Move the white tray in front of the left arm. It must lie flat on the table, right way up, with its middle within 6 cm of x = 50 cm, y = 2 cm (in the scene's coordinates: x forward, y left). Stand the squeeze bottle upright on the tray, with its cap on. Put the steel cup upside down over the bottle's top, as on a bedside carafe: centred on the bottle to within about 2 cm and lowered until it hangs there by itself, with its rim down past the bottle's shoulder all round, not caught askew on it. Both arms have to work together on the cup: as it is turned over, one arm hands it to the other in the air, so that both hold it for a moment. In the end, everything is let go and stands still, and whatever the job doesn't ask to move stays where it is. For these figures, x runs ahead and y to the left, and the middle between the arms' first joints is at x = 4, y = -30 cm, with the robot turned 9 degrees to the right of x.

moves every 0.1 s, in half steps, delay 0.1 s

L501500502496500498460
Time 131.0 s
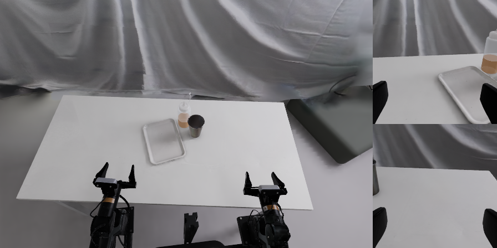C556 R579706331500522598600499500100 L436704338506512599600506493100

L501500504493500498460
L503500513481500495460
L505498519468498490461
L508496529460498486474
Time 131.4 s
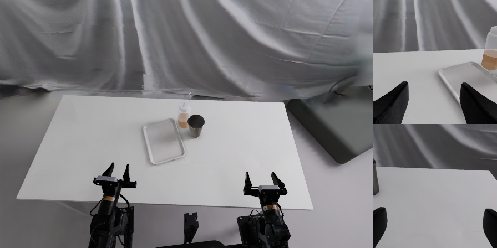C556 R579706331500522598600499500100 L436705339506521598600504493039

L511500535456498484489
L514504543454498481500
L515508547455498480500
L519514552454498478500
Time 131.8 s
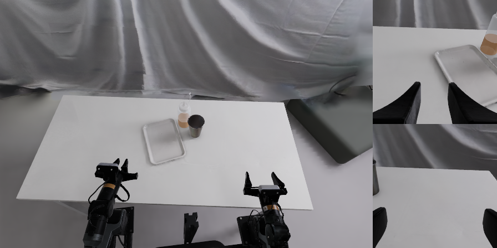C556 R579706331500522598600499500100 L438706345507545589600494495028

L519518554455500480500
L521524560455500480500
L522528562457500479500
L523534566455498477500
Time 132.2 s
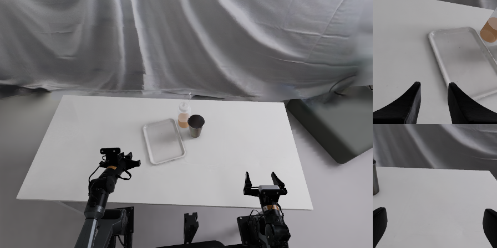C556 R579706331500522598600499500100 L441710354513566574599483498028

L522540568457498476500
L522548568457498476500
L523552566460500476500
L518540547472500482500
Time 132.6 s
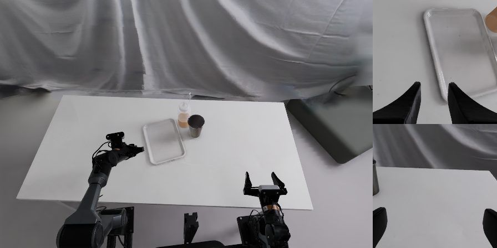C556 R579706331500522598600499500100 L444719365521581555596471506028

L517540546475500482500
L518548550472498479500
L517544546474498480500
L517550543475498479500
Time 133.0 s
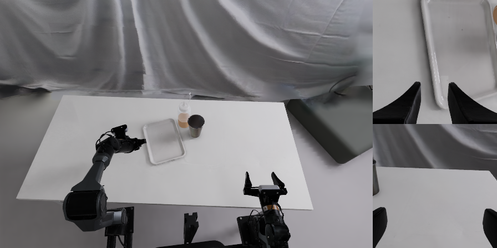C556 R579706331500522598600499500100 L446727373528586542592464513028

L517554543475500479500
L517556543475500479500
L513534528483500486500
L512528521487500487500
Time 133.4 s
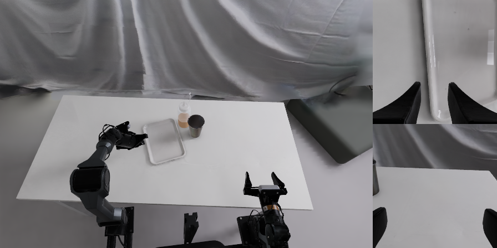C556 R579706331500522598600499500100 L447735378535588532589458518028

L511526520490498488500
L512530518489498486500
L511526517490500488500
L510520515491500489500
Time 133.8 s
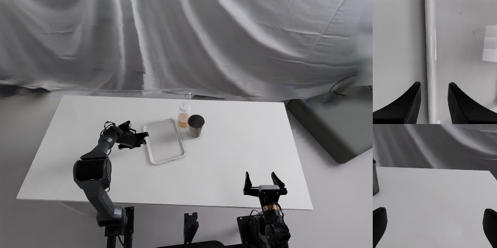C556 R579706331500522598600499500100 L448740382539588527586454523028

L509516514494500492500
L509514514494500492500
L509514511494500492500
L509512511494500492500
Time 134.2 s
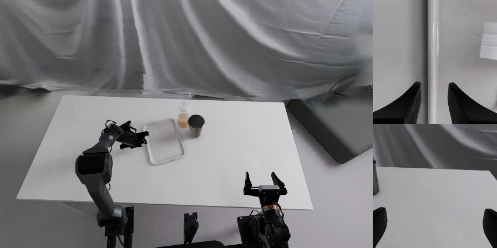C556 R579706331500522598600499500100 L449743383541588524585453525028

L508510509494500492500
L506506508496500493500
L507502505
L505498503
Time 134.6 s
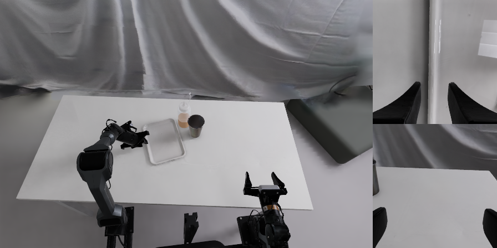C556 R579706331500522598600499500100 L449745384543587522584452526028

L505498503
L505498503
L504498502
hold
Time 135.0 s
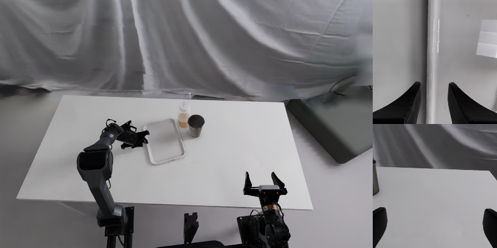C556 R579706331500522598600499500100 L450745384544587522583451526028

hold
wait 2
L498504501
L497508500
L496514501
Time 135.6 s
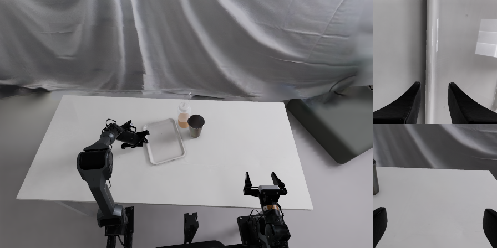C556 R579706331500522598600499500100 L450745384545587522583450526028

L494518499
L494518499
L496518501
L500520500
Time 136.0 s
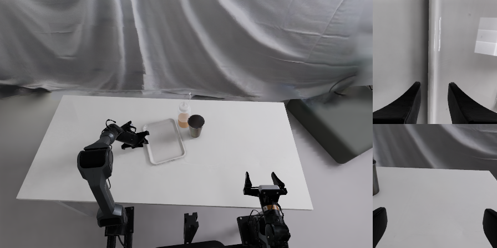C556 R579706331500522598600499500100 L450747385546586521583450525028

L502518499
L504518499
L507520499
L506520498
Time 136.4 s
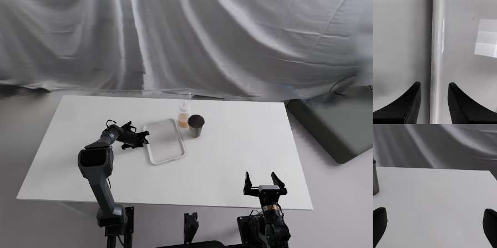C556 R579706331500522598600499500100 L449749386546586522582450526028

L509520498
L510520497
L510518497
L510520497
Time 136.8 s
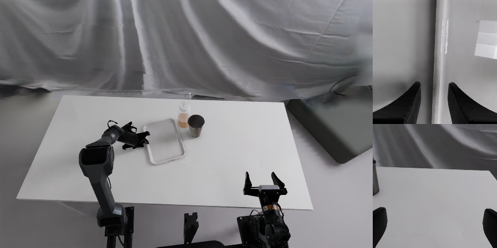C556 R579706331500522598600499500100 L450751387545586523582450526028

L510520497
L510518497
L510520497
L513522497
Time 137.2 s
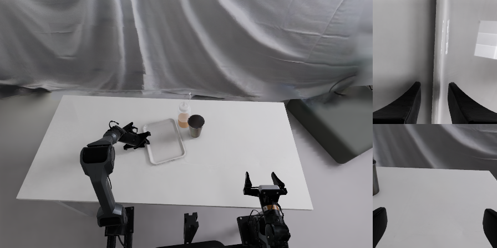C556 R579706331500522598600499500100 L451752387546586523582449526028

L500500500500500500500
L500500500
hold
hold
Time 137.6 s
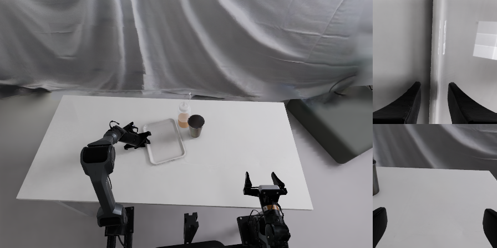C556 R579706331500522598600499500100 L451752388546586523582449526028

L502504499
L502504499
L502510499
L502516499
L502514499501500502473
L502514499500500500473
L503510497500500500486
L499510496500500503492
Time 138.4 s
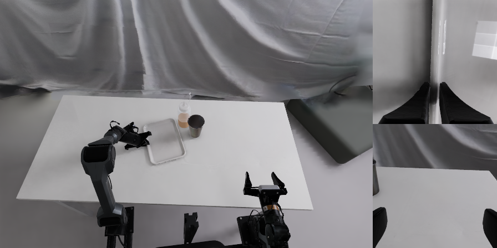C556 R579706331500522598600499500100 L452753388547585523581448526010

L499510496500500503492
L499510496498500501492
R497490503497498500500 L493500495
R492480506493496501500 L489488496
R482456520484490500500 L473486496
R474440532479486499500 L461484493498498501492
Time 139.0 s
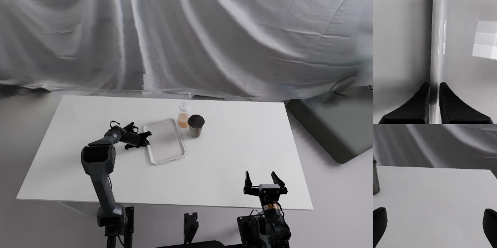C556 R578704332498526597600500502100 L452753388547585523581448526010

R472434536479486499500 L449482495
R468440547477486498500 L442484496
R465450555477486498500 L441482497501496502491
R461454563476484496500 L438482497
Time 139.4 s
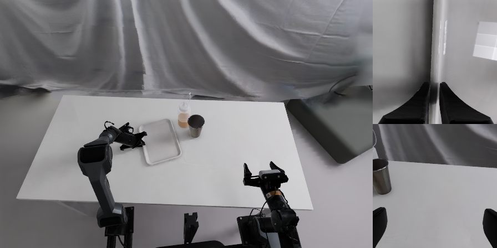C556 R574694338491536593600500510100 L445753387546586523581449528010

R473466546482490497500 L453484500
R471476550483492496500 L453484500504498502491
R467482558481490495500 L450484499
R461480569479488497500 L442484499503498500492
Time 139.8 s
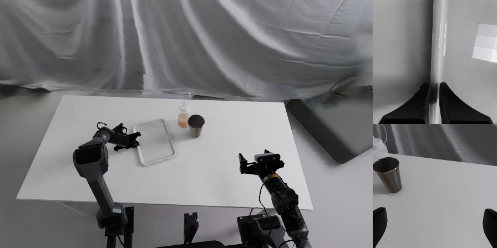C556 R568688348484548586598501518100 L437752386546586524581449530010

R469484554485490494500 L452484501
R465492555486490496500 L452486501
R459498560483490496500 L450488499501498502492
R453502569482490494500 L442488499
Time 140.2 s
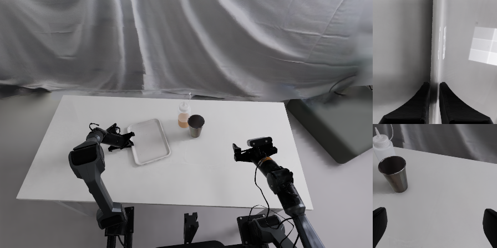C556 R562686358480556581597501523100 L429752386545585525580448531010

R464502553486492496500 L453488500
R464508550486492496500 L452490498
R458514556485492494500 L449490498501498502492
R448516563485490494500 L441490497
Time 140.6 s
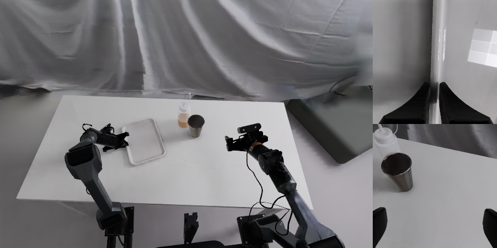C556 R556688367478563574596501527100 L423752385545586526580449532009

R460514549489492496500 L450490499
R460520546489492496500 L450488499501498502492
R455526550488492495500 L446490498
R446532554485490494500 L439490495501498502492
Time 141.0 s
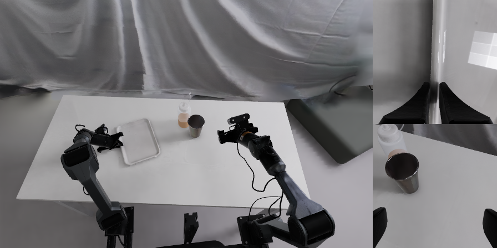C556 R548692377476570568595501532100 L415752385545585527579448533009

R459526541488492495500 L451490497
R458530537489492496500 L451488497501498502492
R452536539488492495500 L448488496500498500492
R444542546488490495500 L441488497500496500492
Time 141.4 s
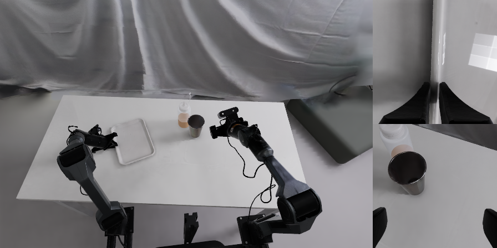C556 R541697383476574562594501535100 L409752385544585528578448534009

R457534536491492495500 L451490497
R460536530491492495500 L452490495
R460536527491494495500 L455490496
R459538526491492495500 L454490494501498502492
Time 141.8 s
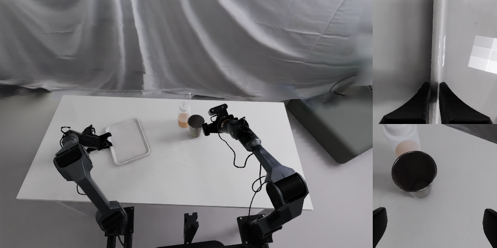C556 R533705390475579556592501540100 L401752384545585528577448536009

R464534522492494496500 L457490494
R471526518495496497500 L462492495
R477520513496496498500 L469490497
R480516511496496498500 L472490497
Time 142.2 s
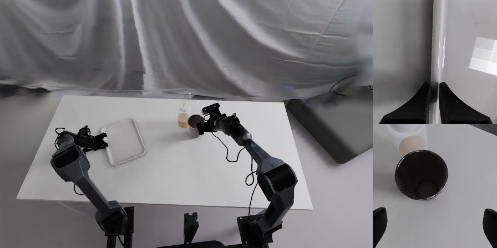C556 R528711393475582552591501542100 L396752384545585529577447536009

R485514507 L475490498500498503492
R485512507 L476492496
R485510504497498497500 L476492496
R485508507 L476492496
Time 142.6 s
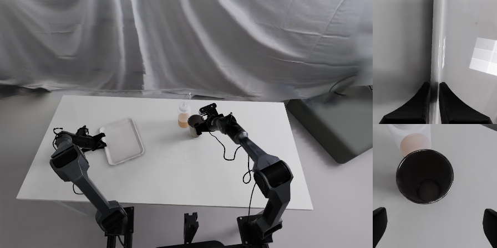C556 R526713394475583550590501543100 L395752384545585529577447536009

R487508506497498500500 L473492496
R494506505 L478492495
R497502503 L482492497
L485492497500498503519
